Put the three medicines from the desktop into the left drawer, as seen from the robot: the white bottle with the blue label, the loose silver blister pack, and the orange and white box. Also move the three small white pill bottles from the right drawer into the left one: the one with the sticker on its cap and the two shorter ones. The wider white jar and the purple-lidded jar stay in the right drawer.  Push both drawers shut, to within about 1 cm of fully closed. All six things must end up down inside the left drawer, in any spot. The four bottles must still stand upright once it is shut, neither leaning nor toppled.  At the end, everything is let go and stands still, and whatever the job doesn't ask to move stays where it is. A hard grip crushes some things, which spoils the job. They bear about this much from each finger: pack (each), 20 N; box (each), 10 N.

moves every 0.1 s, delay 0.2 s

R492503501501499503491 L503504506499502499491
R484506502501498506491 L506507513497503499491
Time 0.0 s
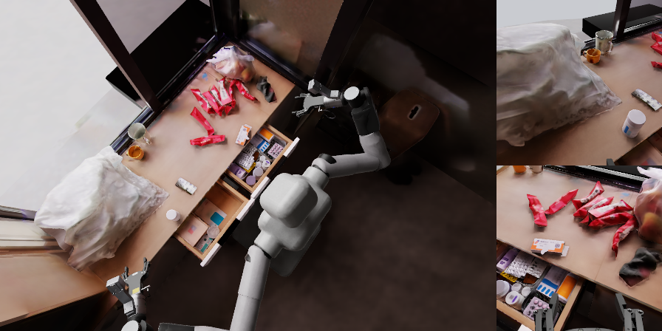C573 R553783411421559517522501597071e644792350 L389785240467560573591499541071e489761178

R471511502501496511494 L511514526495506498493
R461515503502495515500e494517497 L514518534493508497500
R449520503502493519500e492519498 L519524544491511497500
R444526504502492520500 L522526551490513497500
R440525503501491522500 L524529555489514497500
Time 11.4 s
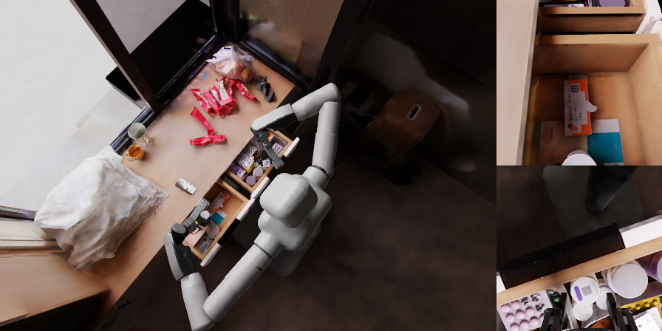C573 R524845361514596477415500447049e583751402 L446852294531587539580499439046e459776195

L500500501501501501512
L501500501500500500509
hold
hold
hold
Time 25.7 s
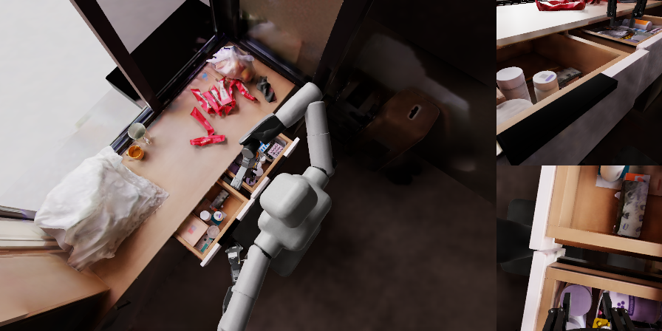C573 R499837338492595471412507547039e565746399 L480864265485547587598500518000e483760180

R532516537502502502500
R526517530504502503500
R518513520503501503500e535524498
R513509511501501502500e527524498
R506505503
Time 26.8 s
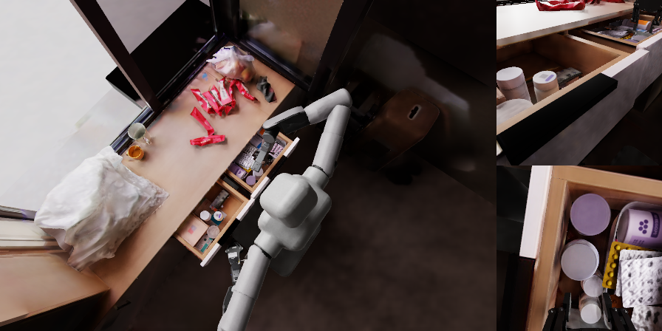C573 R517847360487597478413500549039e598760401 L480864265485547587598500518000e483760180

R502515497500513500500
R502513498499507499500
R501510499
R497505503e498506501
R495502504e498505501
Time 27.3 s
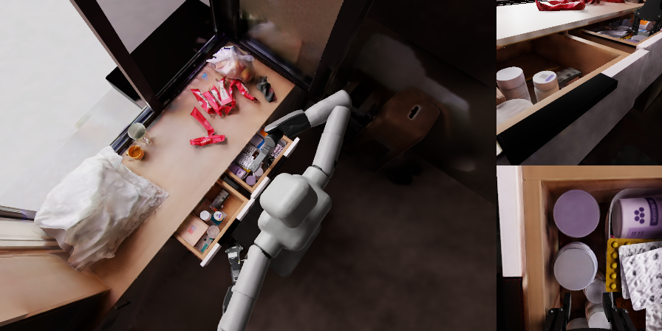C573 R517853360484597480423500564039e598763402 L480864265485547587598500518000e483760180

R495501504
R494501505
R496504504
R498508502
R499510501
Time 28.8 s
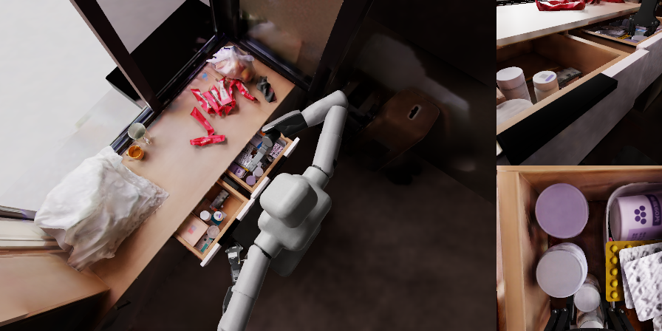C573 R515857362483596480423500564032e596765403 L480864265485547587598500518000e483760180

R501493500
R501485500
R498473501
R496465501
R495454502502500501490
R495446502
R487443493503499502490
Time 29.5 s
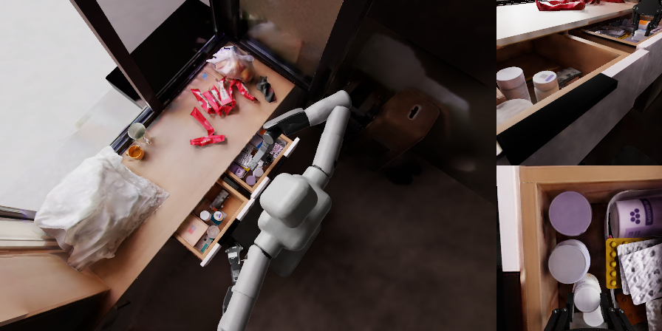C573 R516847361486597479423502564032e598762402 L480864265485547587598500518000e483760180

R481444484503499502490
R471466466502497502490e453487508
R462487455501497503490e435499509
R464500444499496501490
R464501443499496500490
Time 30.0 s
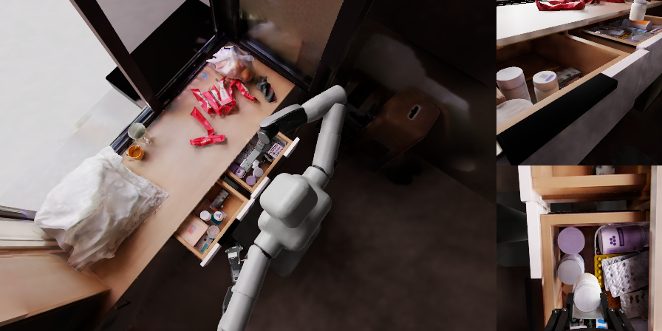C573 R508825352484597482423500564032e587755402 L480864265485547587598500518000e483760180

R463500445500496501490
R462500447500497502490
R463500446499497501490
R463500444499496501490e440486466
R464505447499497502490e446485462
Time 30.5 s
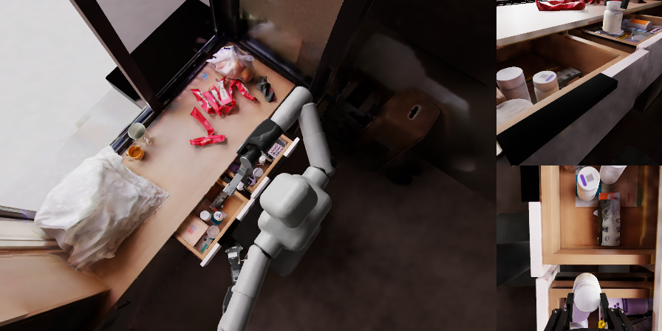C573 R488826322485597479421501561032e550751396 L480864265485547587598500518000e483760180

R466511453500497502490
R478528470
R490542483501499500490
R499549494e483512487
R501547496501500498490e486511489
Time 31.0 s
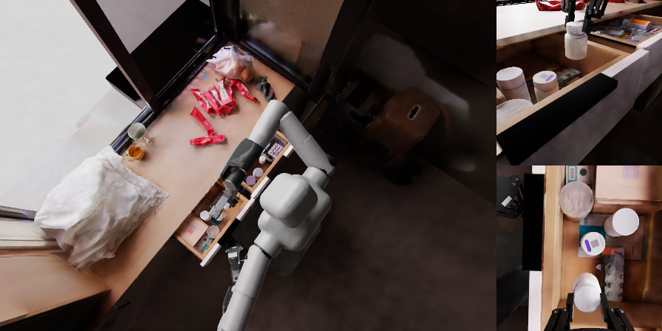C573 R474836304483596478419499559032e528752383 L480864265485547587598500518000e483760180

R501536501
R500526499
R499517498
R499513499
R499509499e497500497
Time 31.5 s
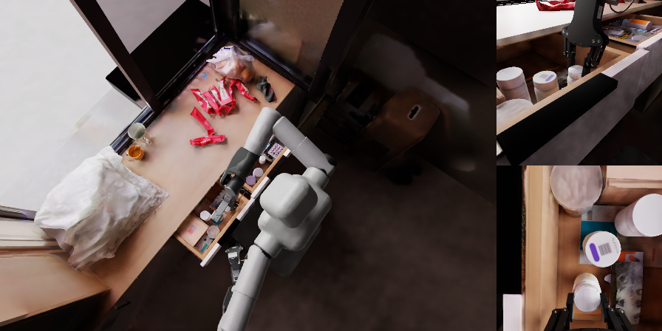C573 R474853303485597479419500559032e523757380 L480864265485547587598500518000e483760180

R499509499e497499497
R499504500
R498501500
R499500499500500500514
R499500499500500500514
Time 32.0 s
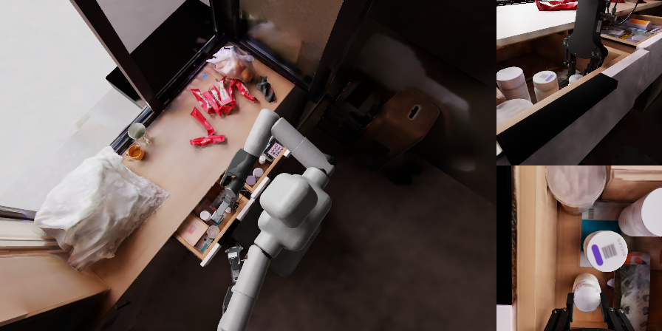C573 R475857303485597479419500559032e522759379 L480864265485547587598500518000e483760180

R499500499500500501511
R498499500
hold
hold
hold
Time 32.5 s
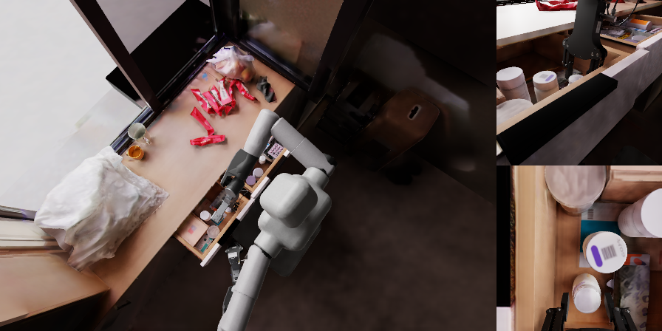C573 R474857303485597479419500559044e522758379 L480864265485547587598500518000e483760180

R500491500
R500484500
R499470500
R499460500
R506456512500499501494
R514457525499498501494
R524474541
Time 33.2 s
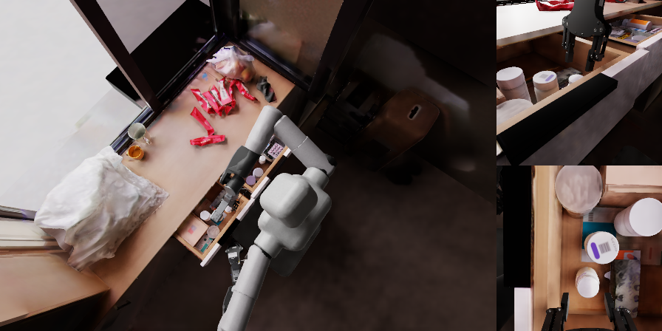C573 R476845303486597479419501558043e526752381 L480864265485547587598500518000e483760180

R530490550499499501500e554485533
R537500553498498499500e560490531
R535499554
R536499553499499500500
R536499552498499500500
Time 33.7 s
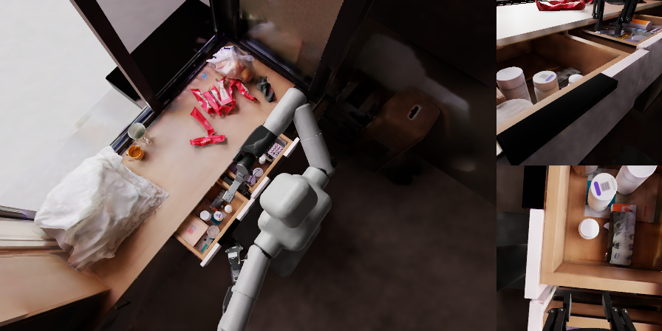C573 R490837324486596476416502554039e550745394 L480864265485547587598500518000e483760180

R535500552498500500500
R535501551499500500500e571519508
R534507550e566529504
R532513547500501501500
R527517539501501501500
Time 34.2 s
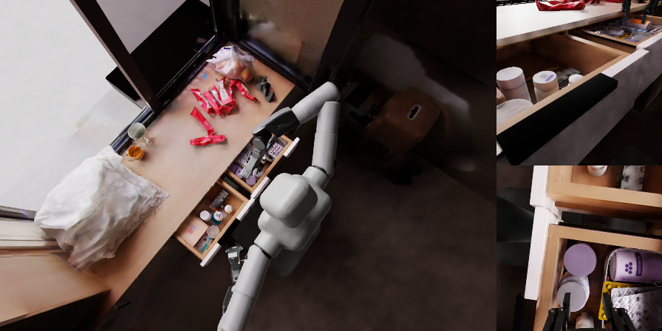C573 R508838351488596474414503551039e583749401 L480864265485547587598500518000e483760180

R521517531502501501500
R514514521e525526496
R509510514501501500500e518524497
R505507505
R503503500
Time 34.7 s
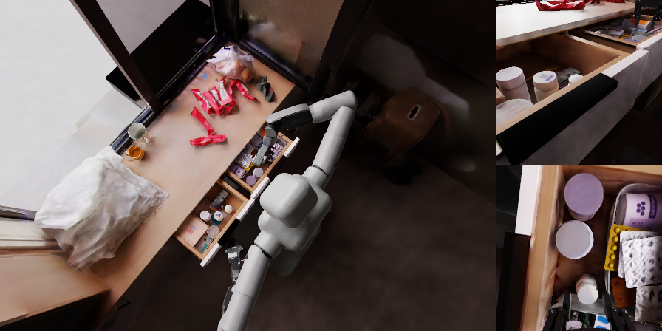C573 R519845367487597478413500550039e603760400 L480864265485547587598500518000e483760180

hold
hold
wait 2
R500507500
R500515500
R501518500
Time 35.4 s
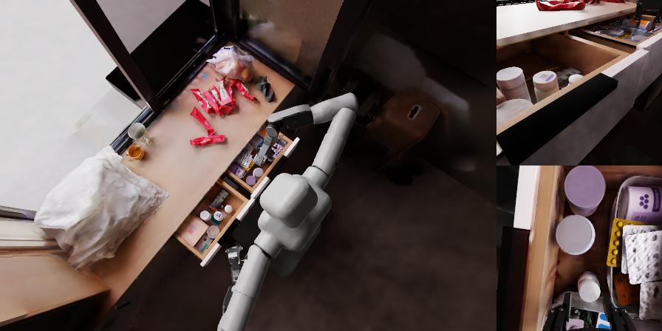C573 R520847368487597478414500551039e605764399 L480864265485547587598500518000e483760180

R502517500
R499511501
R497505502e496505502
R496506502e497506502
R498509501
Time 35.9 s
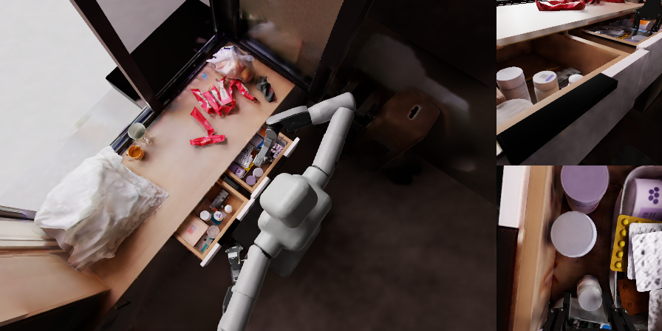C573 R520853368487597478414500551039e603764400 L480864265485547587598500518000e483760180

R500510500
R501509500
R501506500
R501503500
R499501500500500500480
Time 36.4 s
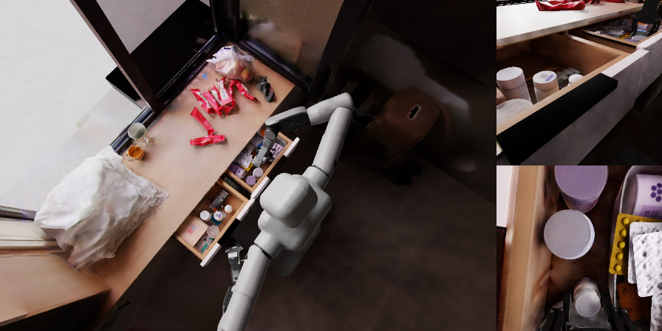C573 R519857369487597478414500551039e602766401 L480864265485547587598500518000e483760180

R500501500500500500480
R500501500500500500487
R500501500500500500488
R500501500500500500488
R500501500500501500488
R500492500
R501484500
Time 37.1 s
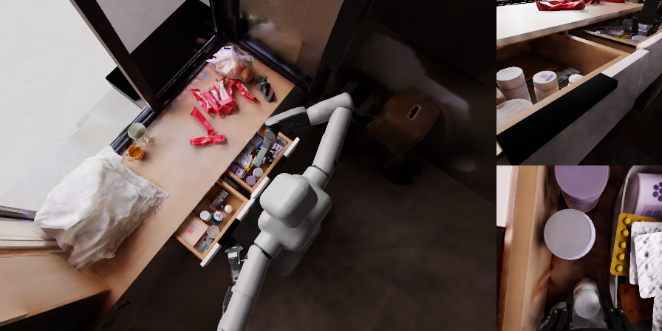C573 R519857369487597478414500551031e602766401 L480864265485547587598500518000e483760180

R500473500
R499467499
R498456500
R497448501
R489444493
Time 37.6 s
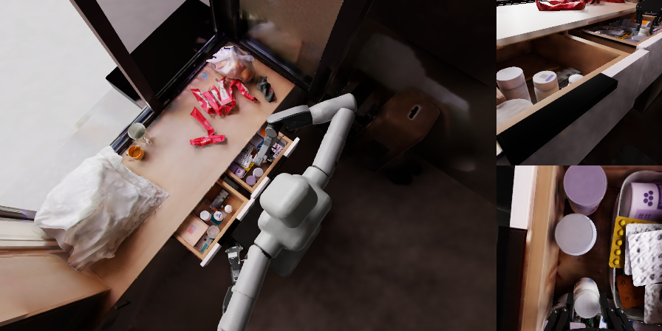C573 R521847368488597477414502552031e604765400 L480864265485547587598500518000e483760180

R482445485
R471466468502500502490e462483511
R463487456e443486514
R464501446500499499490
R464502446500500499490
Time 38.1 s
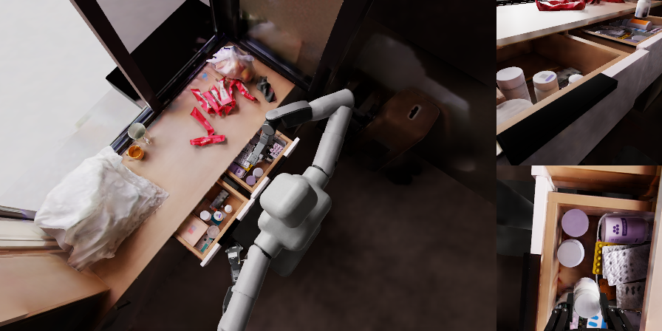C573 R510825356485596478416499555031e592759401 L480864265485547587598500518000e483760180

R462502447
R462502446500500500490
R462501445
R462500449501500500490
R464507453501501500490e440488470
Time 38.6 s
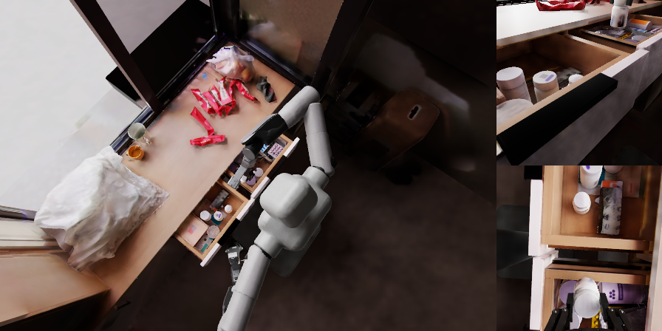C573 R491826330485596478418501557031e558756400 L480864265485547587598500518000e483760180

R466514455e445495468
R479530471
R491543484501500500490
R500549495
R503547496e490514495
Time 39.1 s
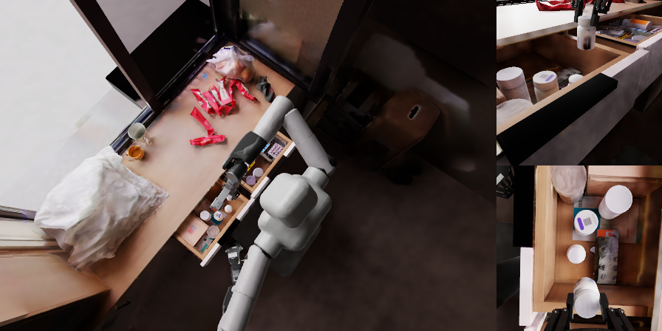C573 R477834313484596479419499558031e535754389 L480864265485547587598500518000e483760180

R503537499e493504495
R502527501
R500518501
R501514500
R501511499e496492495
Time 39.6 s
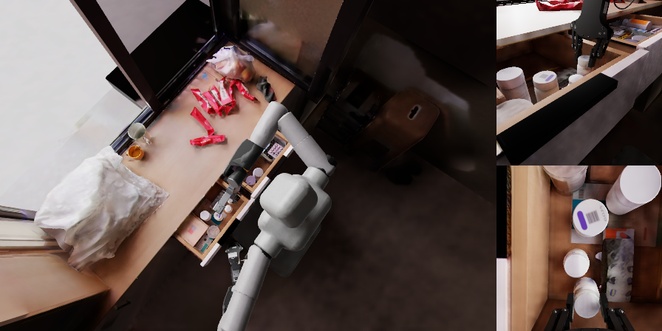C573 R477853312485597480419499559031e530760387 L480864265485547587598500518000e483760180

R500510499e495489494
R499505502
hold
R500500500500500500514
R500500500500500500512e499491497
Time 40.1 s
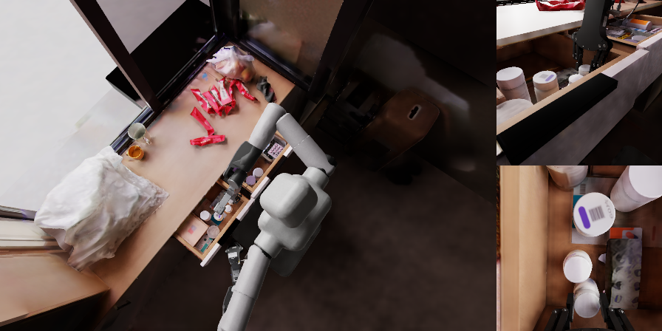C573 R477857312485597479419500559031e529759386 L480864265485547587598500518000e483760180

R500500500500500500509e499490497
R499499501
hold
hold
hold
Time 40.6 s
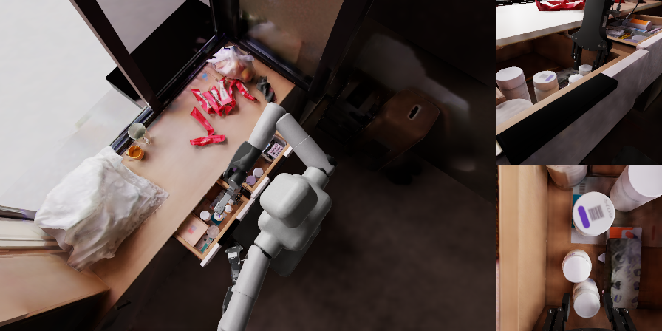C573 R477857312485597479419500559042e528757385 L480864265485547587598500518000e483760180

hold
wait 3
R500491500
R500482500
R499464501
R499452501
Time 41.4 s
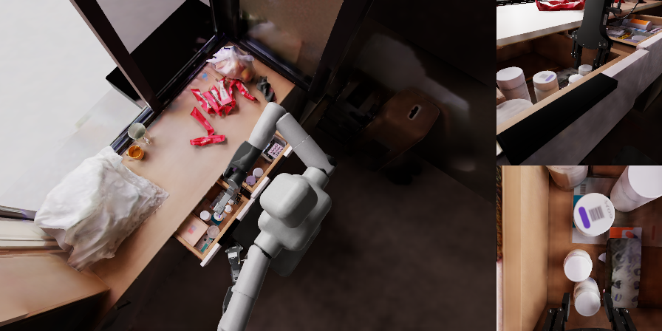C573 R477855312485597479419500559042e530755386 L480864265485547587598500518000e483760180

R503449508490499509460
R509454515481499515460
R517468524476501517472
R519479524473501518491
R524488525472501517500
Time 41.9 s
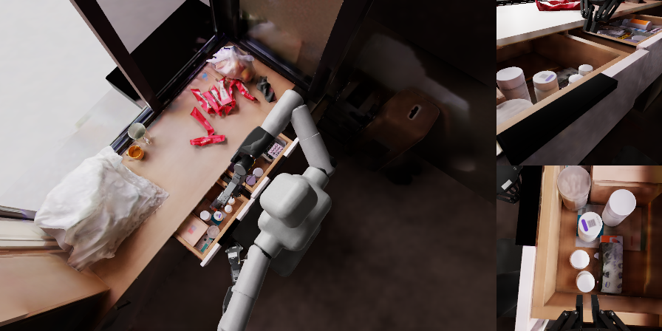C573 R479834315473588462417499556005e549751395 L480864265485547587598500518000e483760180

R524489525472501517500e595548509
R525489525471502516500e585544496
R525489526471503516500
R537495527474506515500
R548499525475508514500
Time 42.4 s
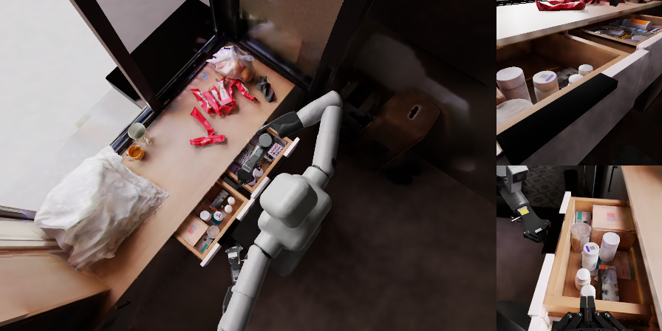C573 R491822326449539424416498555000e597769401 L480864265485547587598500518000e483760180

R559506517482512510500
R566512510490516505500
R568511504493517502500
R567512503495517501500e545466452
R563524505499515497500e526463464
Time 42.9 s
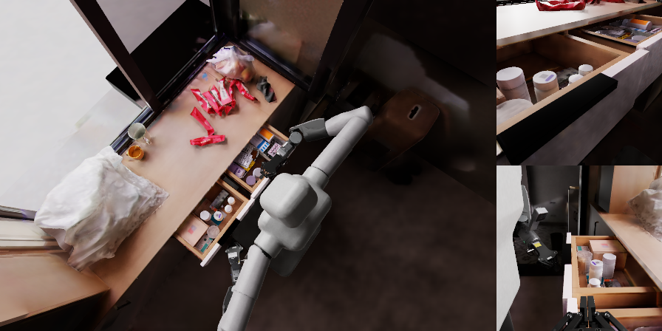C573 R517823333432509427427497568000e625771387 L480864265485547587598500518000e483760180

R561537505502513491500
R550549510507512485500
R541556514510511482500e501482493
R526553527509518483500e495488504
R518550534506524484500
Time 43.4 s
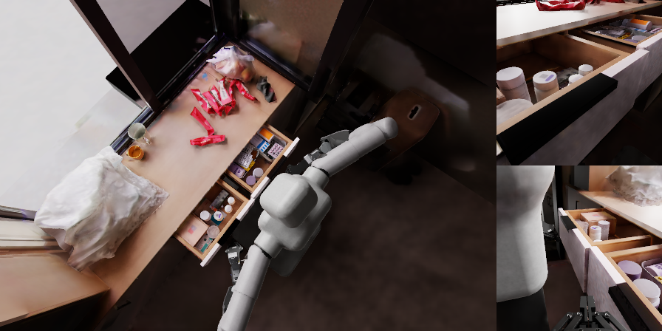C573 R545840337418521446445499583000e638759370 L480864265485547587598500518000e483760180

R508540537504526487500
R501531539503527490500e493505512
R498520529501521494500e488505520
R501515512499512495500
R501508505499506497500
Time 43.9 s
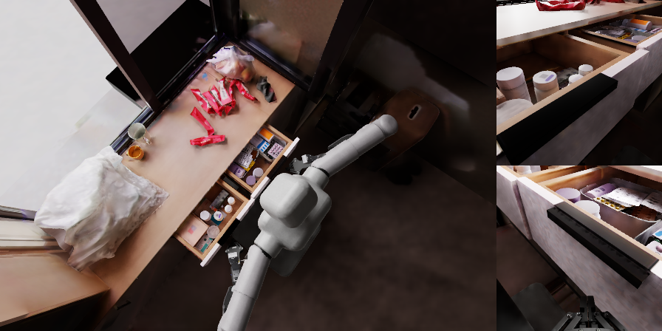C573 R550861356411544487485498599000e637757372 L480864265485547587598500518000e483760180

Re496501505
Re497500504
hold
hold
hold
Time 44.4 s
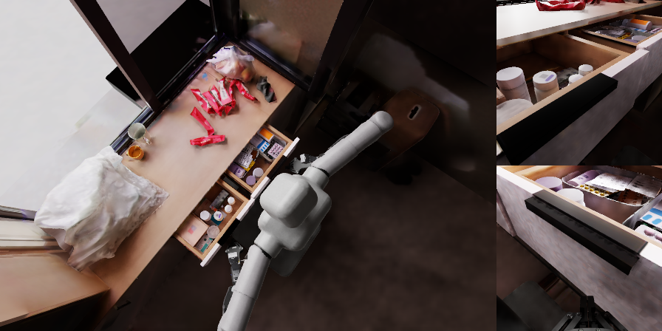C573 R551864358412547494493500600000e634759376 L480864265485547587598500518000e483760180

R495499503 L495499503
R491499506 L491499507
R488499508e490501513 L489499509
R488500508e488501515 L489499510e485501507
R489501505 L488499511e483501508
R490501507 L490499511
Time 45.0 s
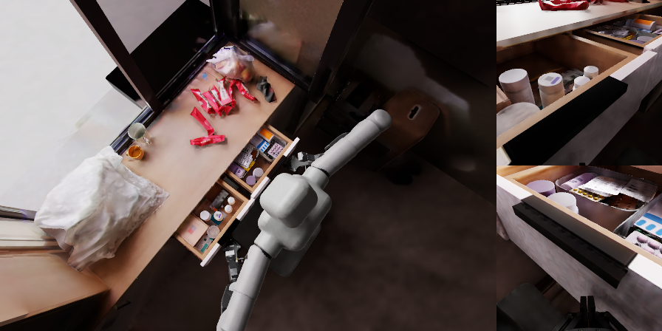C573 R546863362412547494493500600000e632759378 L475864268484547587598500518000e481760181

R482499514 L481498516
R475498519e493505509 L474498521
R469497524e491507511 L468497526
R467498525 L466496527
R467498524 L466496527
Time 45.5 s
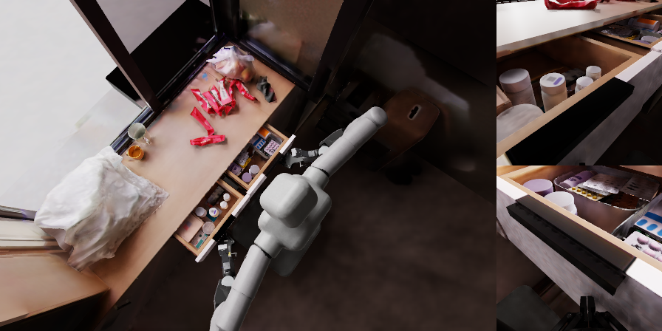C573 R539864367412548494493501600000e629761382 L468864274485548586598499518000e477762183

R466497526 L466496527
R466497527 L466496528
R465497527 L465496528
R465497527 L465496528
R465496527 L466496527
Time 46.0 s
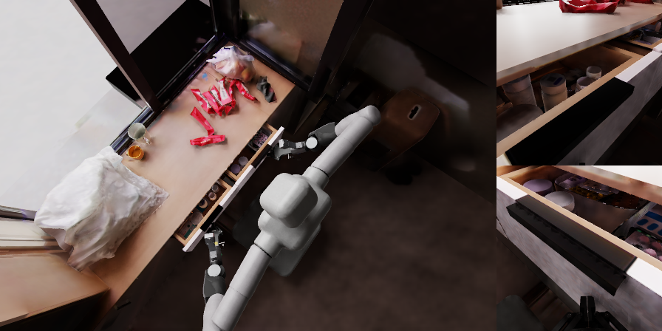C573 R524864378413548493493501600000e626766386 L452864286485548586598499518000e472767185

R467496526 L467496526
R468496526 L468496526
R475497521 L475496520
R481497516 L481496515
R486498511 L487498510
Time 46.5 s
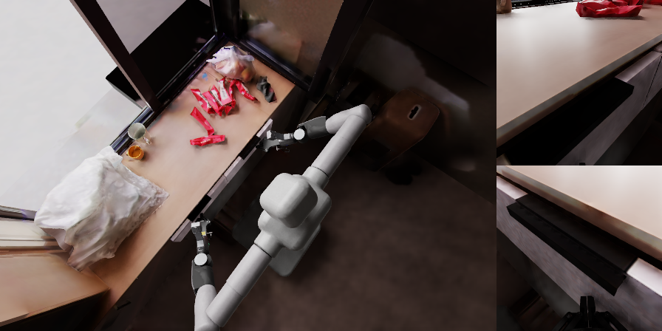C573 R509864390412548493493501600000e620772391 L437864298485548587598499518000e464773190

R488498509 L488498509
R492498507 L492498506
R496498504 L496498503
R498498502 L498498501
R499498502 L498498501
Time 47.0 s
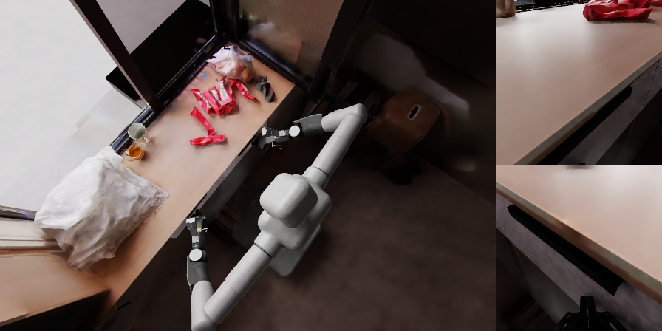C573 R504864394412548493493500600000e617774393 L432864302485547587598500517000e461775193

R499498502 L498498501
R499498502 L499498501
R499498502 L499499501
R499499501
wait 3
R506499498500500500540 L504498495500500500540
R512498495500500500540 L508497489500500500540
R522496494500500500540 L512496480500499500540
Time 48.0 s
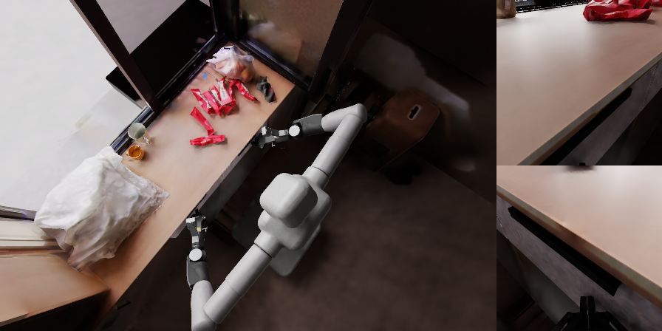C573 R504863394412547493493500600004e618774392 L432863302485547587599500517004e462774192

R529495493500500499540 L512495473499499500540
R533496490499500499530 L516496470499499499531
R533496488499500499517 L518496470499500499518
R533497488499500498505 L519496470499500499506
R533496488 L518496470
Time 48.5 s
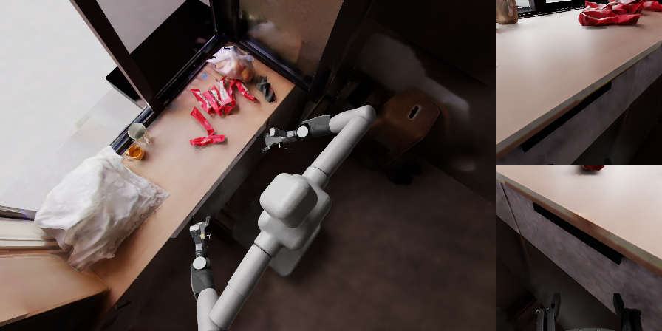C573 R514859392411546494493499600068e624768388 L437859293484546587598501518067e469769187

R527497490 L516498476
R521499492 L512499482
R511501493e499491499 L508501490
R505503495e497495502 L505503495
R503504495 L505503497
